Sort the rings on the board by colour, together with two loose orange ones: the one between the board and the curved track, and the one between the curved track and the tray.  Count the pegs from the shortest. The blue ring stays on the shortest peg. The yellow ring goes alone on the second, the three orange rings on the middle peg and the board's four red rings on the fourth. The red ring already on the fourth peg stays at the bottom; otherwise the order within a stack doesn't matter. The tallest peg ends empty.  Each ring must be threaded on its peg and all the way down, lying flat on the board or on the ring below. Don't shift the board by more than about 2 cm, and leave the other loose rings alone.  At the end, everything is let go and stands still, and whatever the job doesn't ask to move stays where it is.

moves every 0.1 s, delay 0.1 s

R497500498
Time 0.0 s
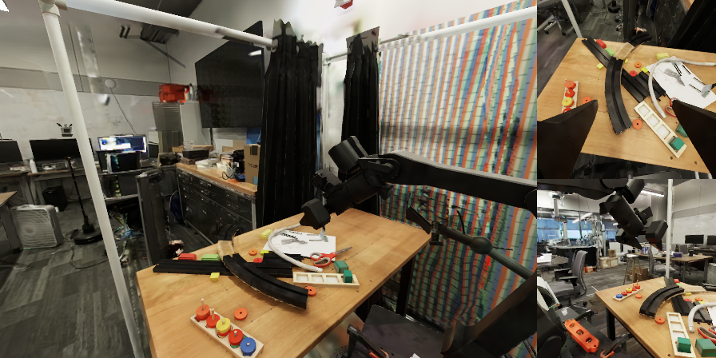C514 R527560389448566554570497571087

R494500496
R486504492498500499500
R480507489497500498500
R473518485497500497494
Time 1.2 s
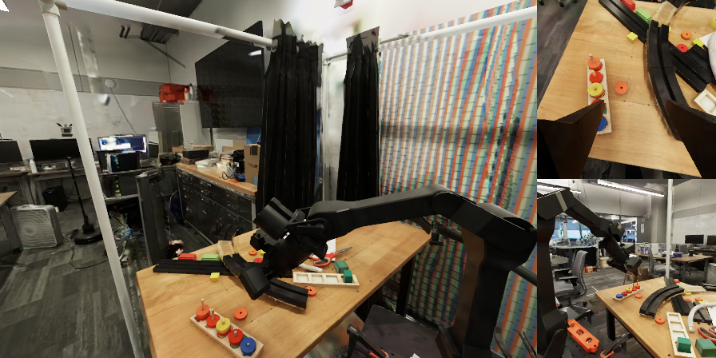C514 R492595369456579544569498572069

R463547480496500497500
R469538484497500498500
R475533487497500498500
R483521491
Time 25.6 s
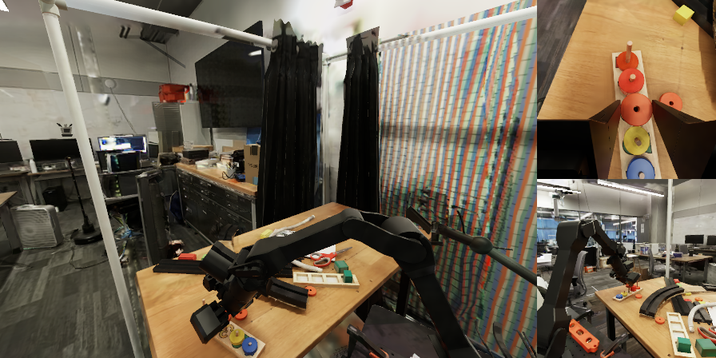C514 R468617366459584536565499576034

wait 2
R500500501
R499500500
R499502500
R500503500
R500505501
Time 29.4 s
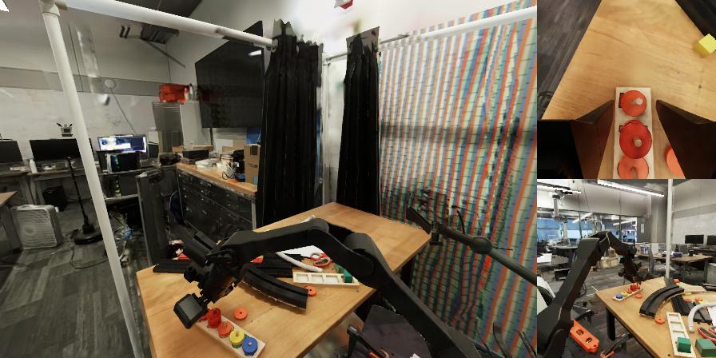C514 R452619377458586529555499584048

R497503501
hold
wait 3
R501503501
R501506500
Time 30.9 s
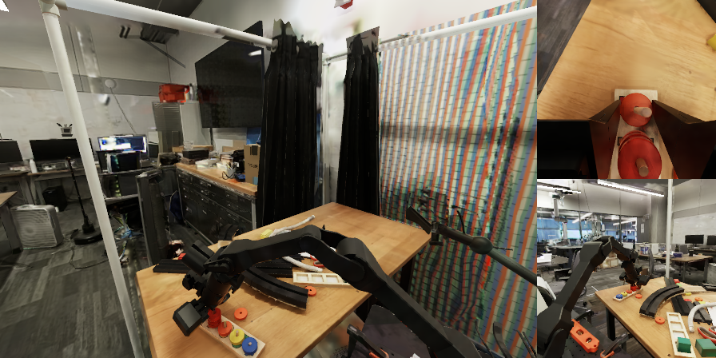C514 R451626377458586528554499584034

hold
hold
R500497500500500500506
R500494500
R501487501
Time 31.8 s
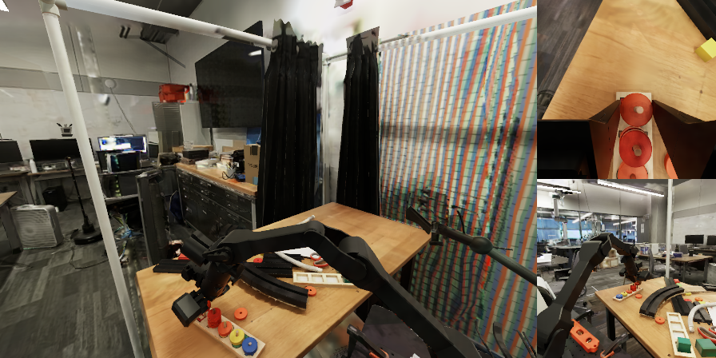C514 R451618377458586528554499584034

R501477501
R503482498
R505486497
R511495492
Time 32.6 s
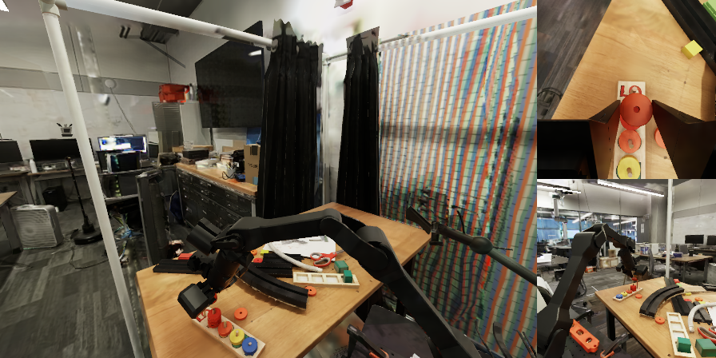C514 R458611373458586528553498585034

R504510497
R500505500
hold
hold
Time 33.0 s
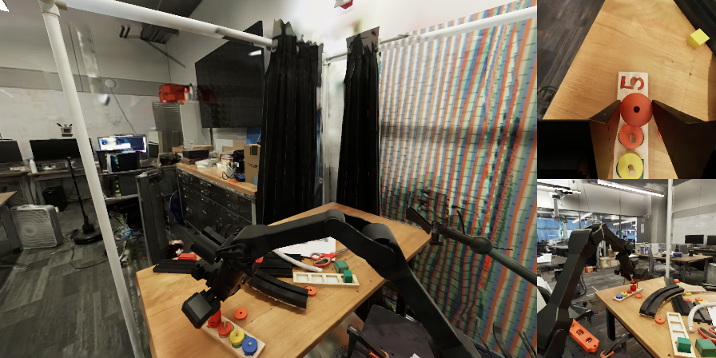C514 R459614371458586528553499585034

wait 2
R501502500
R501503500
R501504500
R500503500
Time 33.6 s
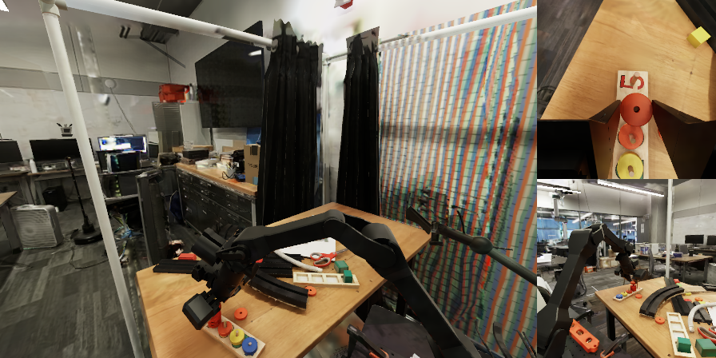C514 R460615372458586528553498585034

R500504500
R500504500
R500506500
R500506500
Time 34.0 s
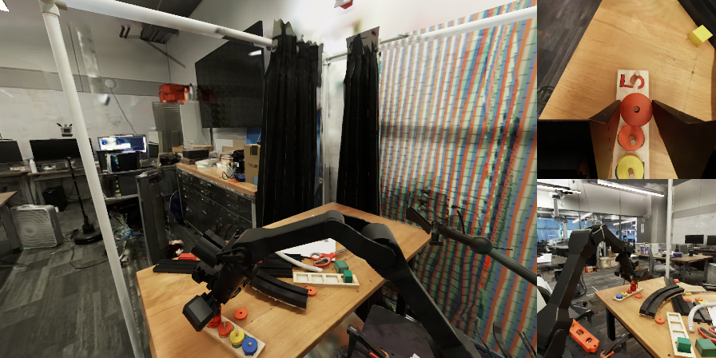C514 R459616372458586528553499585034

R500504500
hold
hold
hold
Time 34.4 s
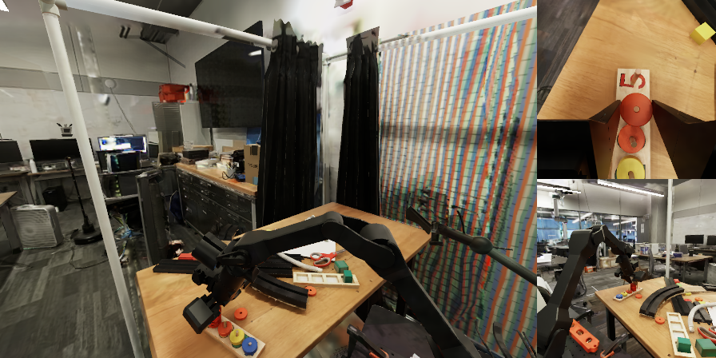C514 R459617372458586528553499585034

R500500500500499500516
R500501500500499500516
R500501499500500500510
hold
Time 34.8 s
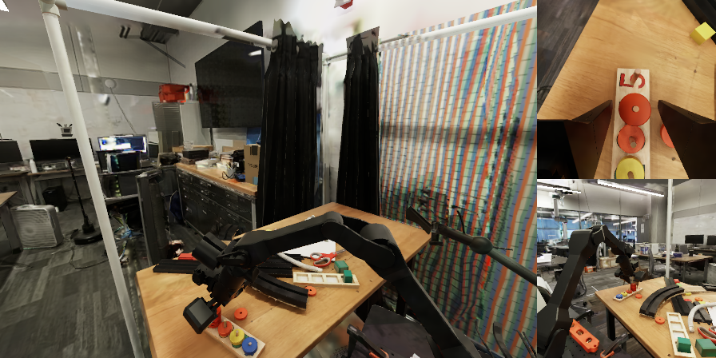C514 R459618372458586528553498585051

hold
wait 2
R500494500
R501488501
R507480504499506500500
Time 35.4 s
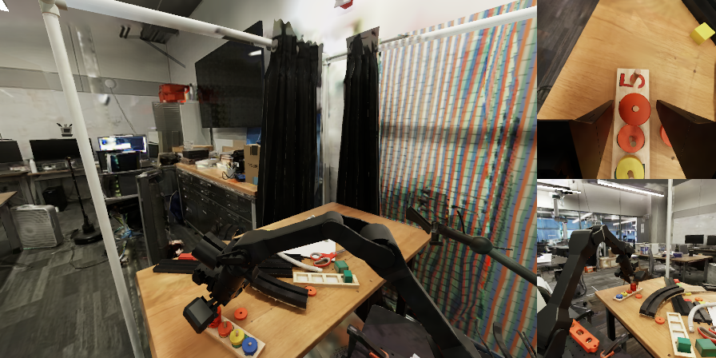C514 R460617372458586528553498585049

R513476507499513500500
R522481512498522499500
R529489515497528498500
R530507515496529498500
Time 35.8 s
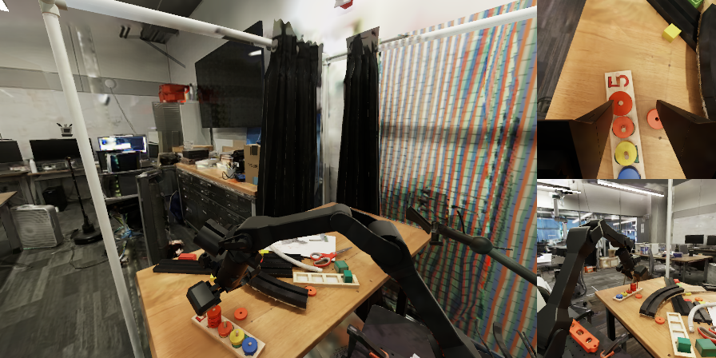C514 R466609375466587535570499572049

R528520515497528498500
R519529510498519499500
R511532506499512499500
R504527503500504500500
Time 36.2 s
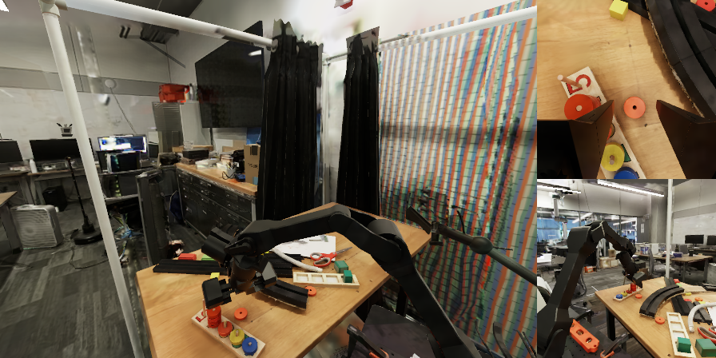C514 R476617381480589541589499545049

R502519501
R500508500
R500502500
hold
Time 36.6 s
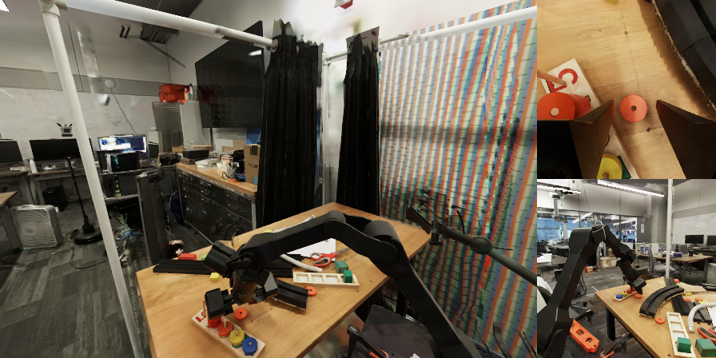C514 R477623381481589542590499543049

hold
R499502501500499500500
R499504501500498499500
R498509500
R499513500500498500500
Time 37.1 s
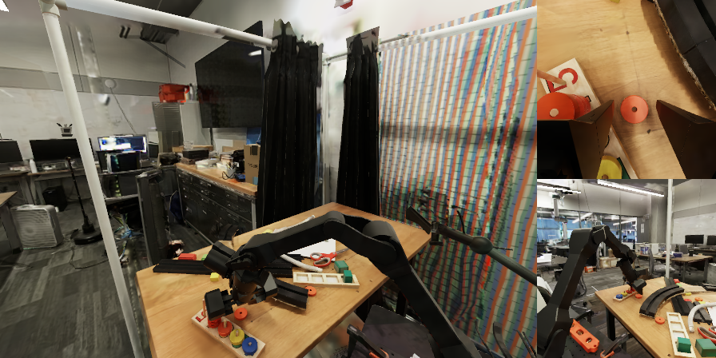C514 R477624381481589541590499544049

R499511500
R500509499
R500504500500500500481
R500502500499500500481
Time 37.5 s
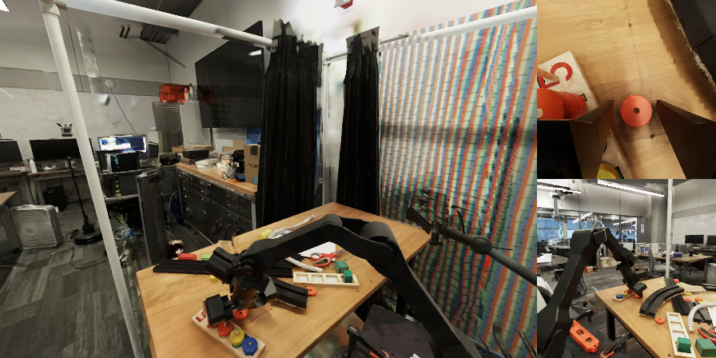C514 R477628381480589541589499546044

R500501500499500499491
hold
hold
hold
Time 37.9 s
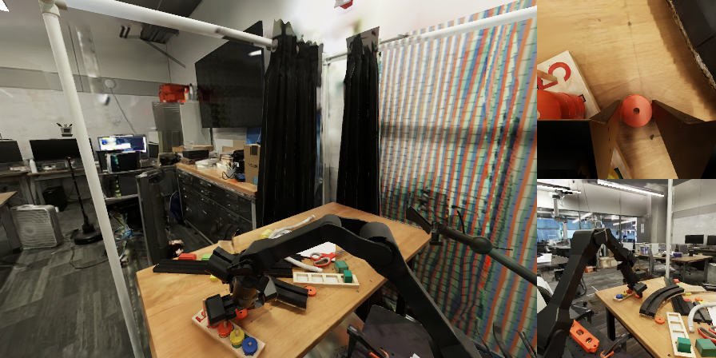C514 R477628381480589540589499546034

R501496499500500500506
R501490500
R498480495500499500500
R495471493500498500500
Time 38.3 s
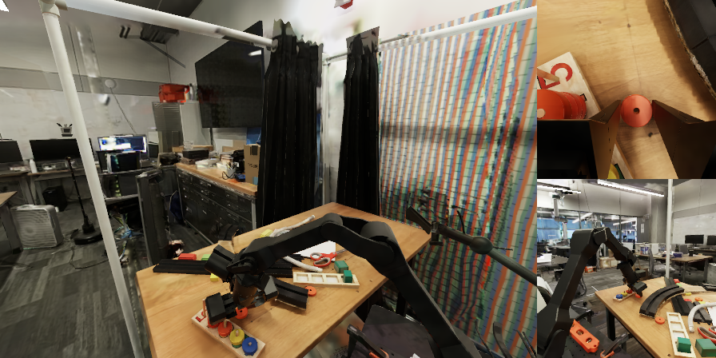C514 R477626381480589540589499546034

R490467483500494500500
R486468476500491500500
R484479472500490500500
R484487473500491500500
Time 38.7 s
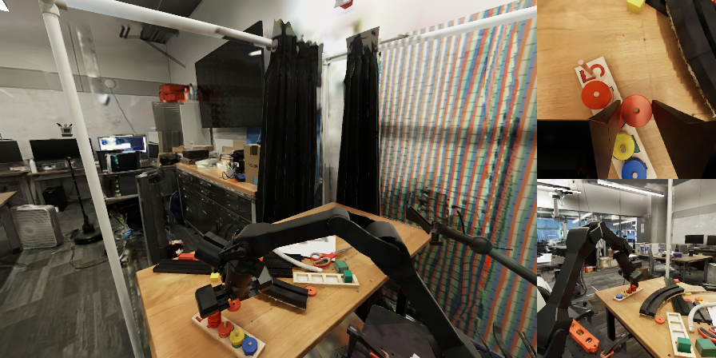C514 R472614373477589539584499554034

R490500482500494500500
R494510490500497500500
R498513497
R499511499
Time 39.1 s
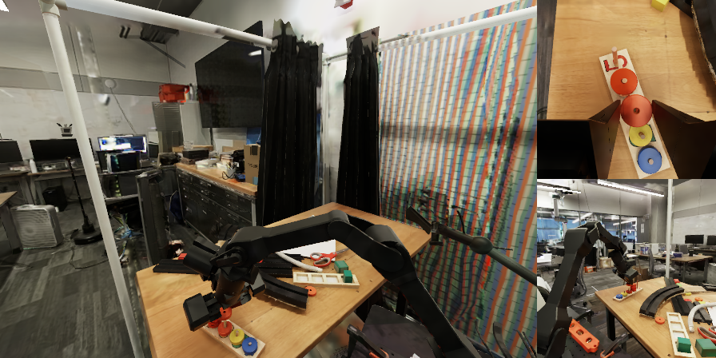C514 R468614367474589537580499559034

R500505500
hold
hold
hold
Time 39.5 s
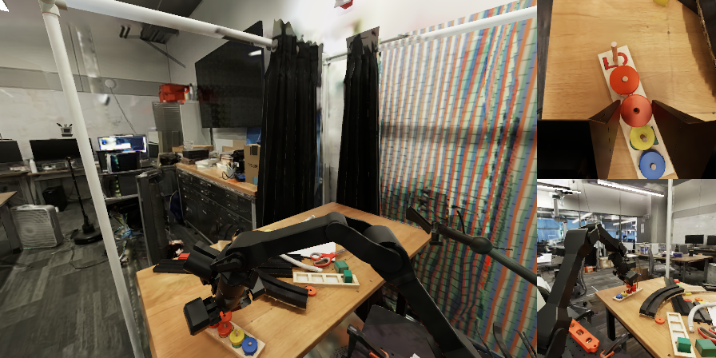C514 R468616367474589537580499560034

R501501499
R501502499
R501503499
R500503500
R500503500
R500503500
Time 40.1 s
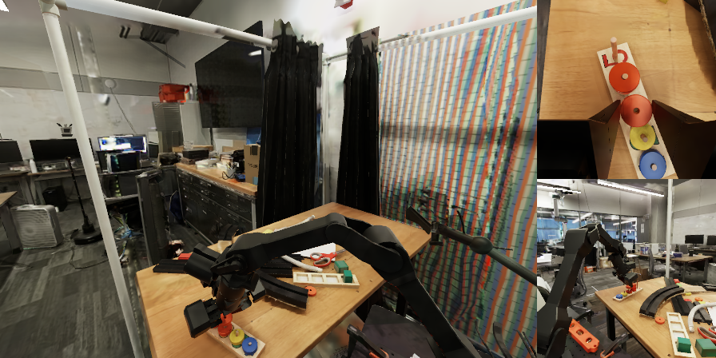C514 R468618367474589537580499560034

R499506500
R499509500
R500506500
R500502500
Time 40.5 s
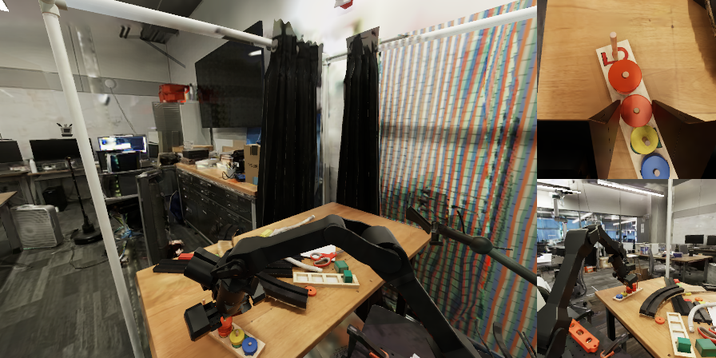C514 R468620367474589537580499560034

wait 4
R500502500
R500504500
R500505500
R500504501
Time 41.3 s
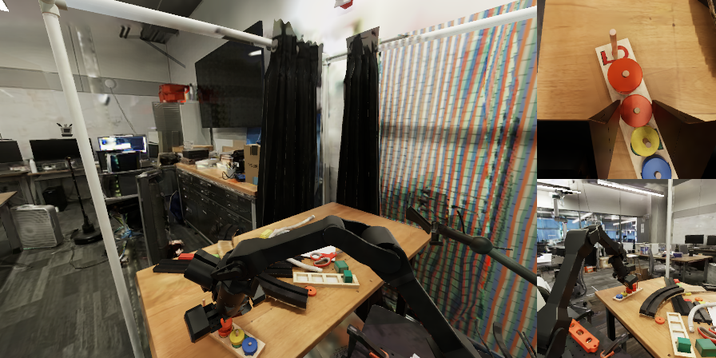C514 R468621367474589537580499560034

R500503500500500500516
R500501500500500500516
R500501500500500500509
hold
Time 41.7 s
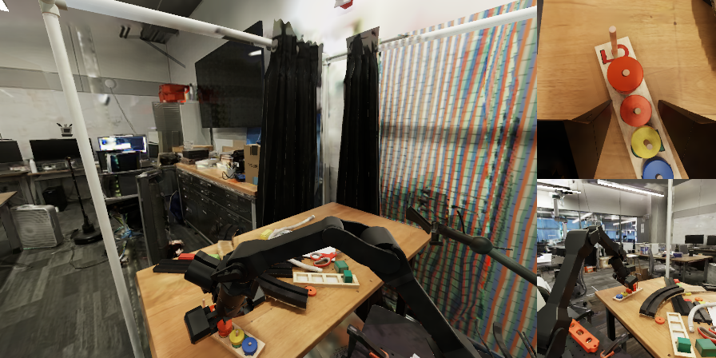C514 R468622367474589537580499560051

hold
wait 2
R501495500
R501490500
R506481504500502500500
